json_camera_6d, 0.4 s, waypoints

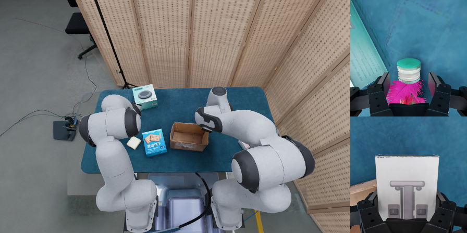R 218 43 1135, 2 51 86, 91 35 -23, 64. L -296 -19 1323, 9 20 98, -19 97 -18, 52. Camera 1190, -2 -51 -86
{"right": {"position": [0.218, 0.043, 1.135], "rotation": [0.414, -0.790, 0.452, 0.910, 0.346, -0.229], "gripper": 0.064}, "left": {"position": [-0.296, -0.019, 1.323], "rotation": [0.977, 0.171, -0.125, -0.192, 0.966, -0.176], "gripper": 0.052}}

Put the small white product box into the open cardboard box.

{"right": {"position": [0.135, 0.074, 1.115], "rotation": [0.205, -0.843, 0.498, 0.979, 0.165, -0.123], "gripper": 0.024}, "left": {"position": [-0.296, -0.019, 1.324], "rotation": [0.977, 0.171, -0.127, -0.192, 0.966, -0.175], "gripper": 0.052}}
